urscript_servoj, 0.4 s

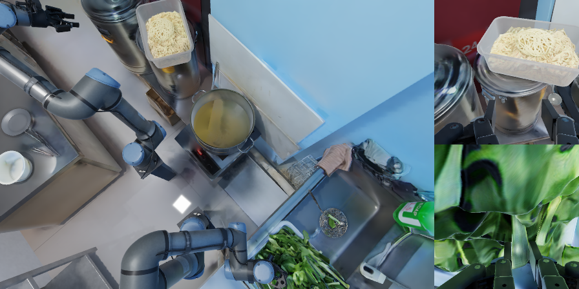R joints -129 -73 -139 -45 79 31, 164 -621 284, 5 -29 -96, -96 -29 4, 20. L joints 14 -109 -51 -138 41 124, 199 826 656, 81 -11 -58, -14 -99 0, 50. Camera 182 -223 1510, 16 19 -97, 77 -64 0
servoj([-2.2562, -1.2750, -2.4283, -0.7838, 1.3803, 0.5440]) # right
rq_move(196) # right
servoj([0.2478, -1.8990, -0.8866, -2.4131, 0.7115, 2.1668]) # left
rq_move(111) # left

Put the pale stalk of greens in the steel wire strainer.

servoj([-2.2225, -1.1819, -2.3609, -0.9500, 1.3736, 0.5775]) # right
rq_move(199) # right
rq_move(110) # left
